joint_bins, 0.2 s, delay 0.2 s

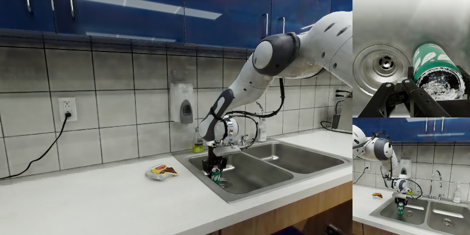R joints -8 50 4 -92 -1 142 -7, 683 -51 -59, 0 3 -100, -1 100 3, 59. Camera -46 459 373, 91 -38 -13, -39 -92 -3

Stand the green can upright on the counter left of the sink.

128 128 128 128 128 128 128 52
